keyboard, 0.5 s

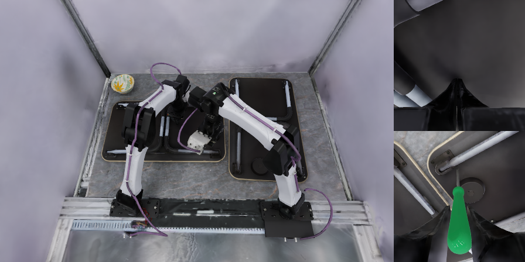R 30 764 387, -15 97 -19, -86 -3 51, 21. L -127 920 551, 3 99 10, 93 1 -37, 0. Camera 944, -3 88 47, 100 3 0

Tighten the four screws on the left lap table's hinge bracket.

R> f1 s1 x21
